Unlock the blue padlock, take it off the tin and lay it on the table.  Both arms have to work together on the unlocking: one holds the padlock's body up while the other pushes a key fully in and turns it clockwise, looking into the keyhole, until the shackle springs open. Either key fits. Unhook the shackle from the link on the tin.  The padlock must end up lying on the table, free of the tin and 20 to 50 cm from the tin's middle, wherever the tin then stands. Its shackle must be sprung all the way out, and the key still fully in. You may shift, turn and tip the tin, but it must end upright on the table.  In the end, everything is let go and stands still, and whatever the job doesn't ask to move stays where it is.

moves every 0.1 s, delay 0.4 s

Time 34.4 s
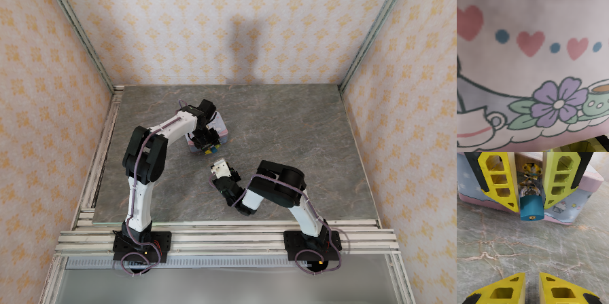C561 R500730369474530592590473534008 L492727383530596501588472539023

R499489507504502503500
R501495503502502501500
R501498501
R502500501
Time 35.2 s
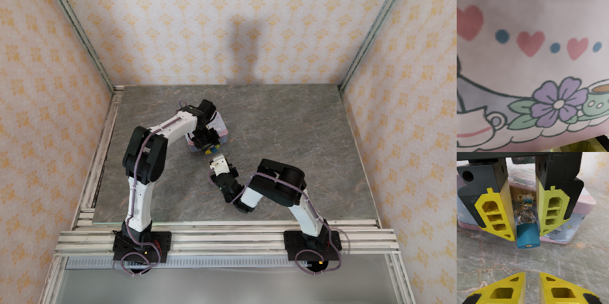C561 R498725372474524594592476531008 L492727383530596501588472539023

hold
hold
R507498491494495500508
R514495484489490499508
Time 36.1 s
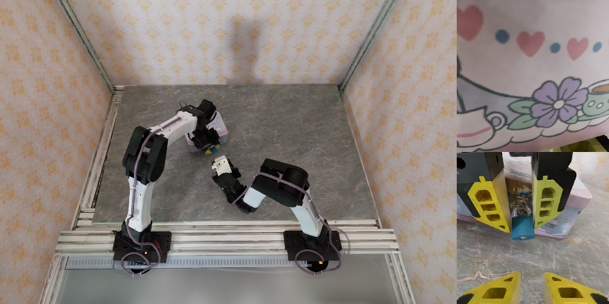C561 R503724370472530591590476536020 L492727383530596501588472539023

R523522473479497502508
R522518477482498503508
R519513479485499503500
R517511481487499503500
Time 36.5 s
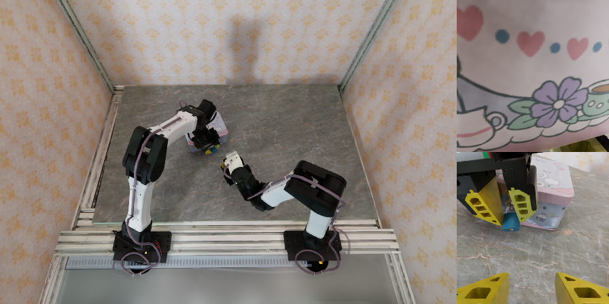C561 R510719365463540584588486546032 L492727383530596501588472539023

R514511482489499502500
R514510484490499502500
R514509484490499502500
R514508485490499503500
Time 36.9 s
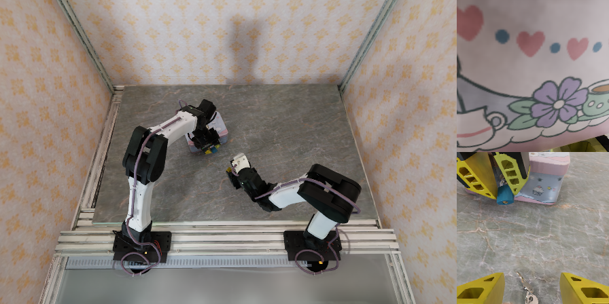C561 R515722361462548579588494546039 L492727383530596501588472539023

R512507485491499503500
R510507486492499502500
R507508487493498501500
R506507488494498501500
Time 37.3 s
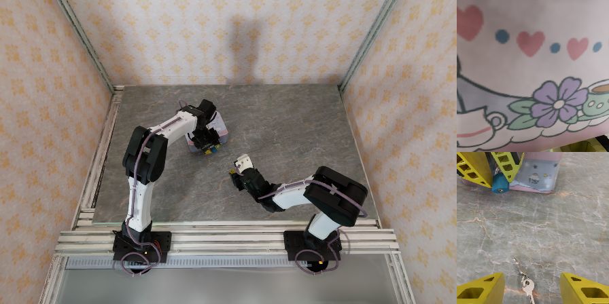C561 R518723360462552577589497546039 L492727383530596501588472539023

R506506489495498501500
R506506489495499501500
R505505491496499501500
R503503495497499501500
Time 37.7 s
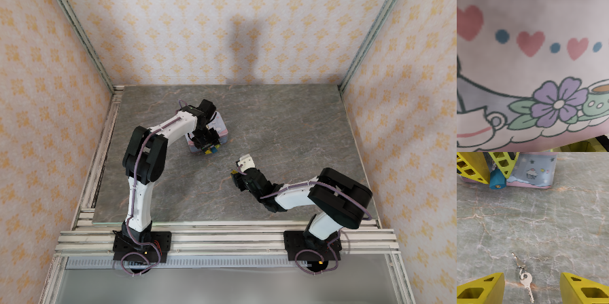C561 R518723359462553576589499545039 L492727383530596501588472539023

R501502497
hold
hold
hold
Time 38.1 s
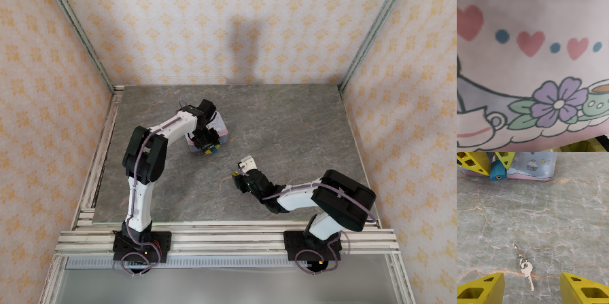C561 R520724356461556573589502546039 L492727383530596501588472539023

hold
R497501505501493500500
R495503510501486499500
R492504513502480499494
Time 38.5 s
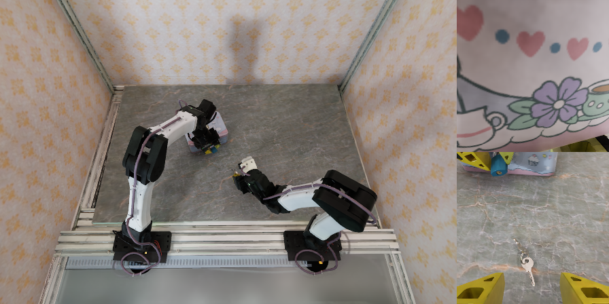C561 R520725356460556572588503547039 L492727383530596501588472539023

R486504513503475499494
R481505511504471500493
R477501512505470501500
R473496516507469502495
R471491518508468503500
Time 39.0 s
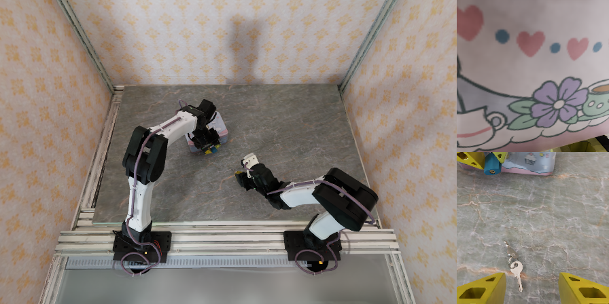C561 R522727360454559567584503554034 L492727383530596501588472539023

R472491518508468504495
R475495516507468503500
R478504506506475501500
R482510497504482500500
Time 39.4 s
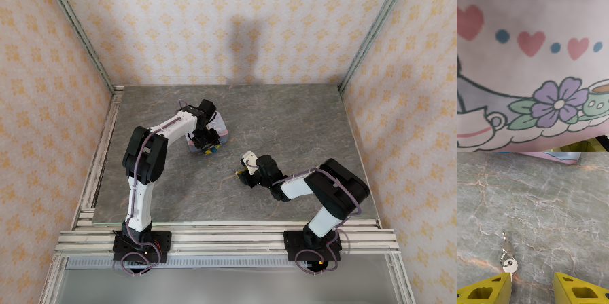C561 R521730363441561553569504572028 L492727383530596501588472539023

R486512492502487500500
R488510496503491500500
R489509498503493501500
R489507499504494501500
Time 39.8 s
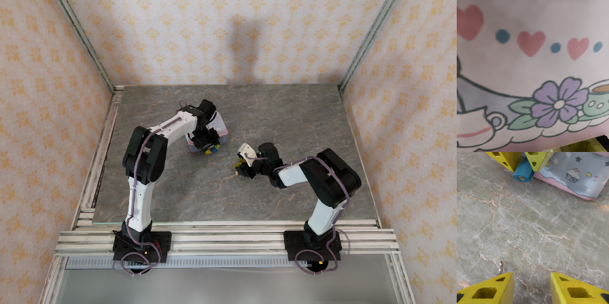C561 R517730368430557542553503585025 L492727383530596501588472539023

R489507499504495502500
R489507498505495502500
R489507498504495502500
R491505497504495501500
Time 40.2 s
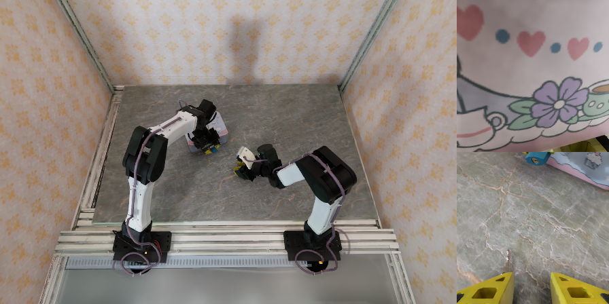C561 R516733366429559539551504586025 L492727383530596501588472539023

R492504497503496501500
R492504497503496501500
R492504497503496500500
R493505497502496500500
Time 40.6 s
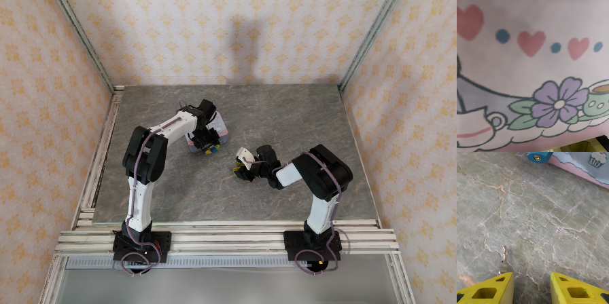C561 R515734367428558539550503587025 L492727383530596501588472539023

R495504497502496500500
R497504498501497500500
R499504498
R500504498
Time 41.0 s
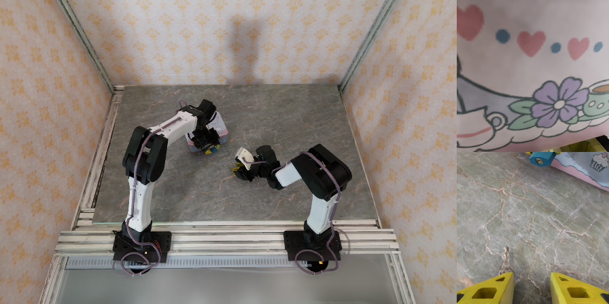C561 R514734367427556539549502587025 L492727383530596501588472539023

R500504498
R501504498
R501504498
R501503498
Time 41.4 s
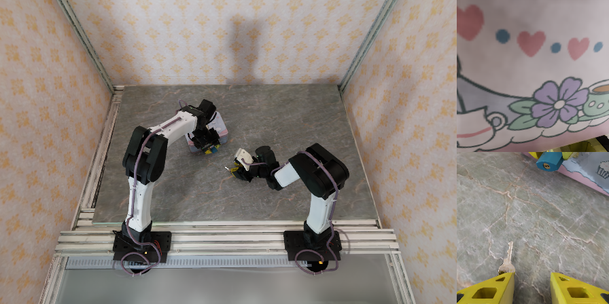C561 R513734367426555539547501588025 L492727383530596501588472539023

R501503498
R501503498
R501503498
R501503499
R501503498
R501503499
R501503499
R501503499
R501503499
R501502499
R501502499
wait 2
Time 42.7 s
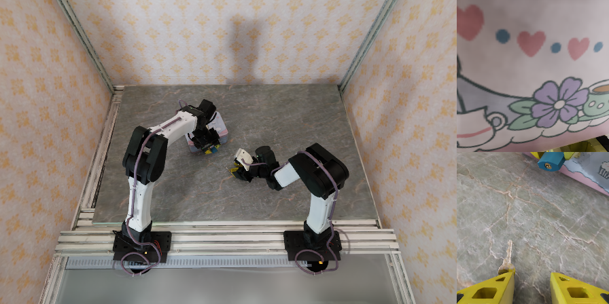C561 R513734366426555539546501589025 L492727383530596501588472539023

hold
R501495500
R501488500
R497487497498499500500
R494486494498498501500
R493486496
R491486497501498503500
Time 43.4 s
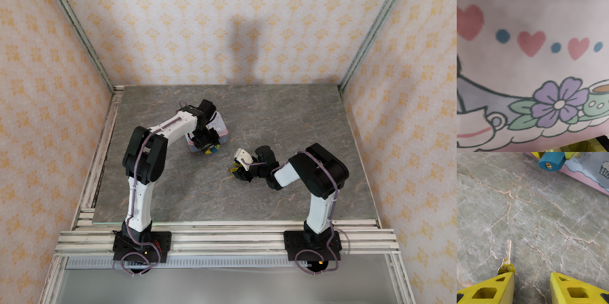C561 R513734366426556538546502589025 L492727383530596501588472539023

R491487497502499503500
R489487497502500503500
R490488498502501503500
R492490500502502503500
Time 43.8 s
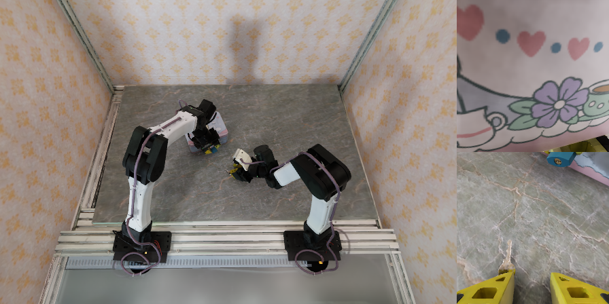C561 R512734364426558534544504590025 L492727383530596501588472539023

R494493502502503503500
R496494504503503503500
R497493506503504502500
R498493507503504502500
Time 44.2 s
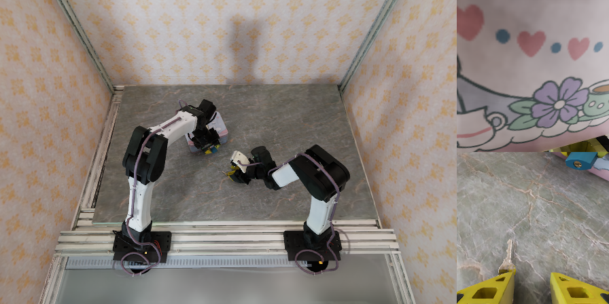C561 R509734362425558531541505591025 L492727383530596501588472539023

R499493508503504502500
R499493508503504503500
R499493507503504503500
R499493507503504503500
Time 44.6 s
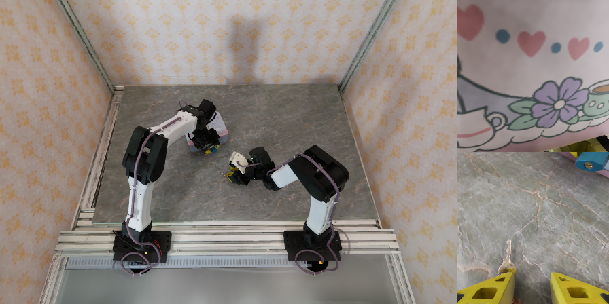C561 R509734361425558530541505591025 L492727383530596501588472539023

R499493507503503502500
R499493506503502502500
R499494505503501502500
R499494504503501502500
R499494502503500502500
R498495502
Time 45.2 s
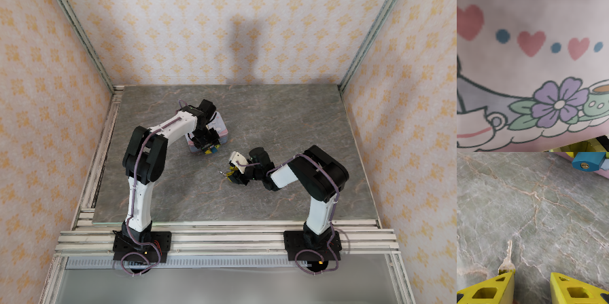C561 R509734362426558532543505590025 L492727383530596501588472539023

R498496501
R498496501
R499497500
R499498500
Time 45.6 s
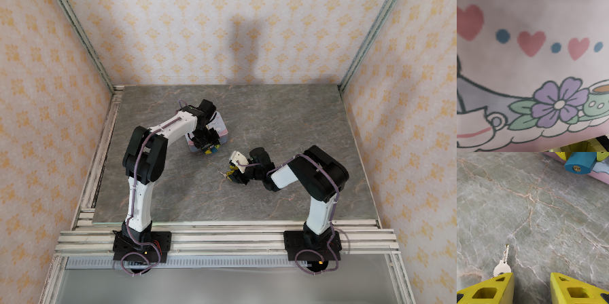C561 R509734362426557535545504589025 L492727383530596501588472539023

hold
hold
hold
hold
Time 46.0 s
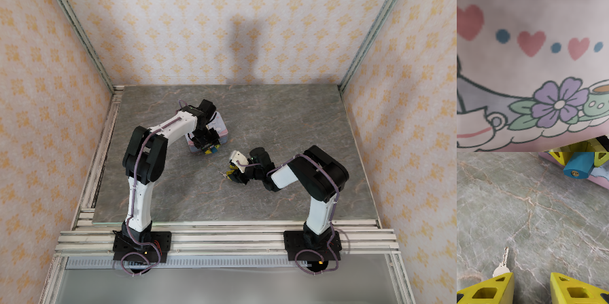C561 R509733363425557535545504589025 L492727383530596501588472539023

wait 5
R495497496500503500500
R492497493500505500500
R491496492500508501500
R496495497500509501500
R499495501501509501500
R499495503501507501500
R498496501502506501500
R497497500501505501500
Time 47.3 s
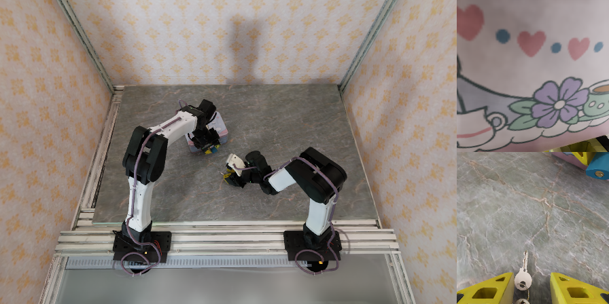C561 R505734358426557535545504589025 L492727383530596501588472539023

R498498500501504501500
R500499502501504501500
R502499503501504500500
R503500503500504500500
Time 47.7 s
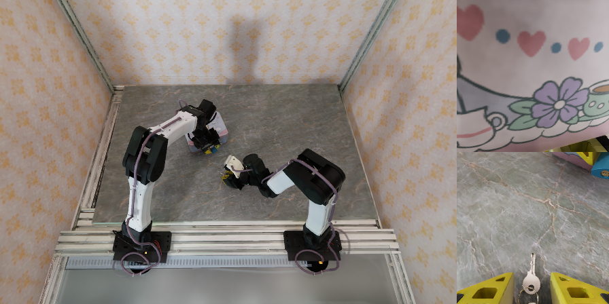C561 R503734357427557537548504588025 L492727383530596501588472539023

R503501502500503500500
R503501502500503500500
R503501502500503500500
R503501502
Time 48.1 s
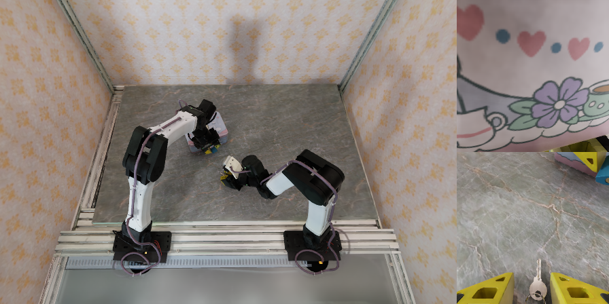C561 R502733357426556538548503588025 L492727383530596501588472539023

R502501501
hold
hold
hold
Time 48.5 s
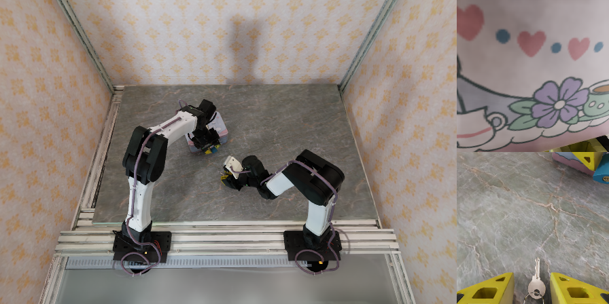C561 R503733357427556539549503587025 L492727383530596501588472539023

hold
R500502500
R500503501
R500505500
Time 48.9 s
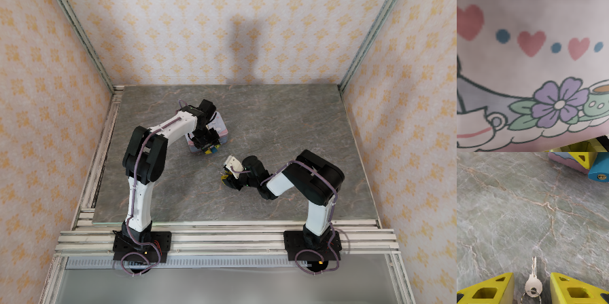C561 R503733358428556540551503586025 L492727383529596501588472539023

R501507500
R501508500
R501508499
R502507499
R501506499
R502507499
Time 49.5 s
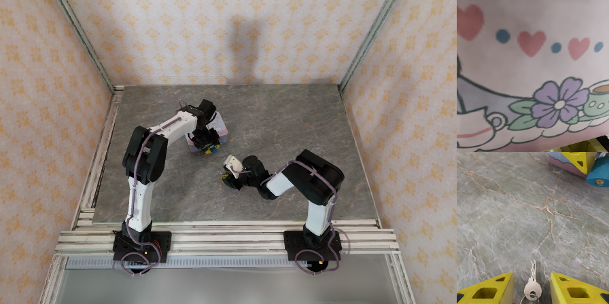C561 R503733358427555541551503586025 L492727383529596501588472539023

R502506499
R501504500
R501502500
R501502500
R501502500
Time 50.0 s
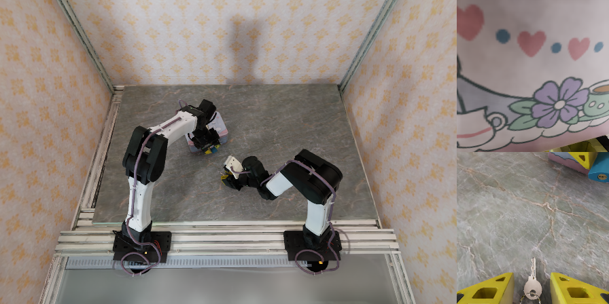C561 R503734358427555541551503586025 L492727383529596501588472539023

R501502500
R501502500
R501502500
R501502500
R501502500
hold
R501502499
R500502499
R500502499
hold
R501502500
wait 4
R500501499499500499484
R500500499499500499484
R500500499499500499492
hold
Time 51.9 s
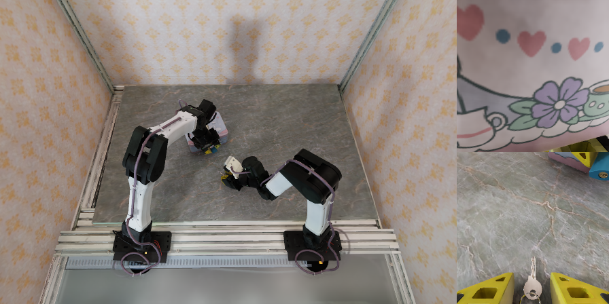C561 R503734358427555541551503586025 L492727383529596501588472539023

hold
hold
R501501499499500499506
hold
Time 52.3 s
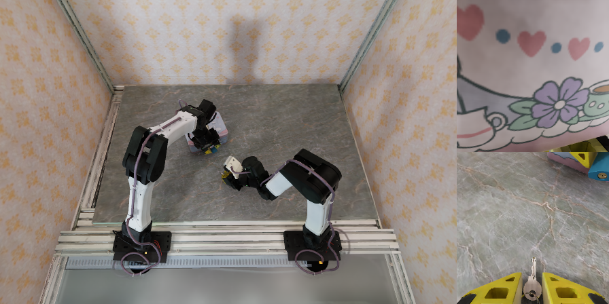C561 R503734358427555541551503586012 L492727383529596501588472539023

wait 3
R501494500502501501500
R501487500505502503500
R500484501506504504500
R500482501507507505500
R499481503508509505500
R498479506508512505500
R497479507507509506500
R497479507507507507500
R498479506506505507500
R498479506506504507500
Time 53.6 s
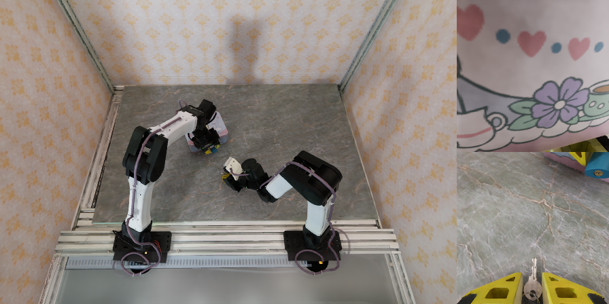C561 R504734358431556547556499583012 L492727383529596501588472539023

R497479505506503508500
R497480504506502508500
R495480504506502508500
R493480505506501507500
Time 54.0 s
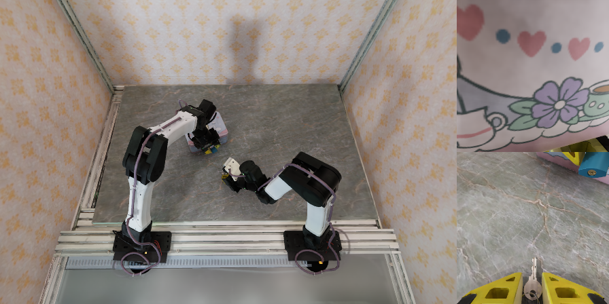C561 R504734358434556550559498581012 L492727383529596501588472539023

R492480506505500507500
R493483505505499506500
R495489504503499504500
R497495502
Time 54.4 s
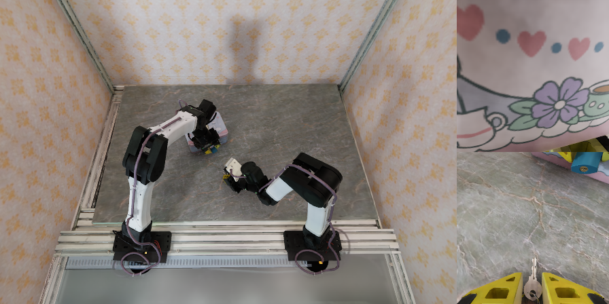C561 R505733358434555552561498579012 L492727383529596501588472539023

R498498501
hold
hold
hold
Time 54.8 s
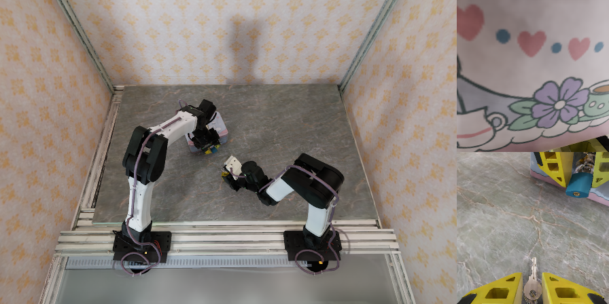C561 R503729359432549554561497579012 L492727383529596501588472539023

R497496504504505499500
R495492508508509499500
R494488512512514498500
R494485516514517498500
R495485520515520498500
R497487522515521498500
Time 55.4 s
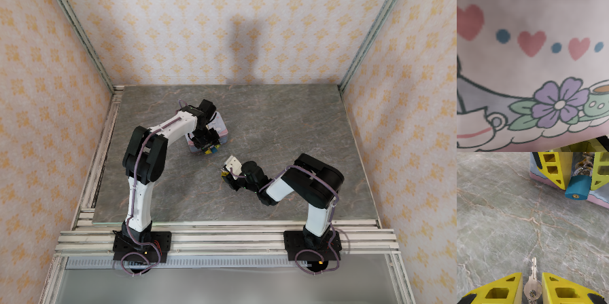C561 R503729359433549556562495578012 L492727383529596501588472539023

R499493522514522497500
R501499522514522496500
R501504521511519495500
R500500500500500500500
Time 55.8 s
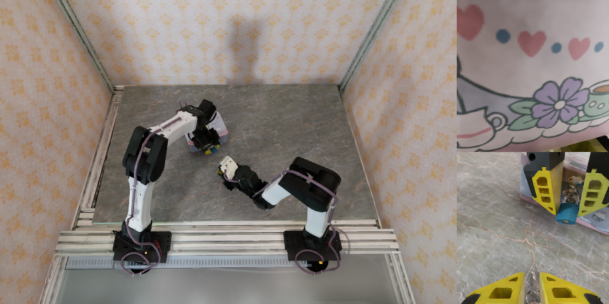C561 R499722362441539571572484568009 L492727383529596501588473539023

R500500500500500500500
R500501498
R500504499
R501505500
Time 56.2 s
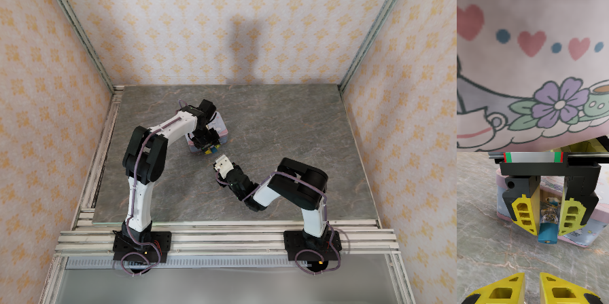C561 R498721366452532582580478555009 L492727383529596501588473539023

R501505500
R505509500494498498514
R508514500489495498500
R510518497485492498500
R512522495481490497496
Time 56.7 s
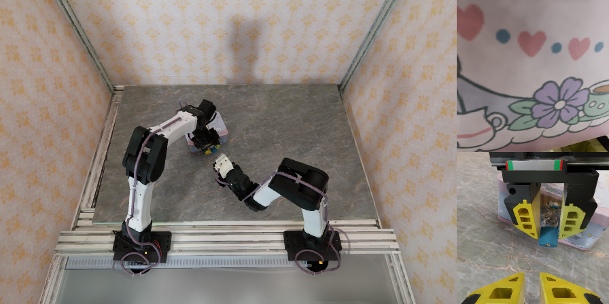C561 R497720366451532581580479557009 L492727383529596501588473540023

R509523491484491496500
R508527487483490495504
R508528485483490494500
R510526487483491494500
